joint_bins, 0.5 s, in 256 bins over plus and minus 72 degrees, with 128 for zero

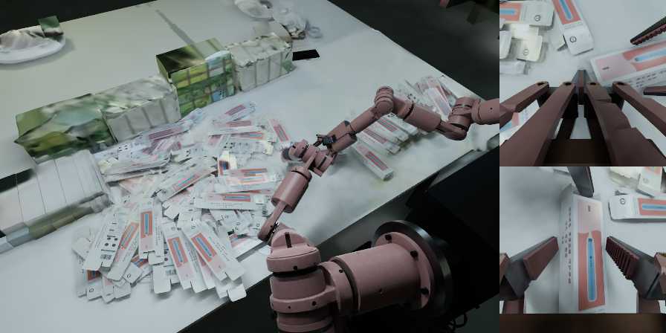R joints -51 82 67 -77 37 72 -37, 504 -68 21, 34 44 -83, 92 -32 21, 68. L joints -124 -111 133 -69 4 68 -31, 540 18 21, 48 -33 -82, -57 -82 0, 0. Camera -84 573 962, 55 -33 -77, -51 -86 0

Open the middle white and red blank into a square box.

135 129 139 153 147 135 115 174 127 128 128 125 127 132 128 0
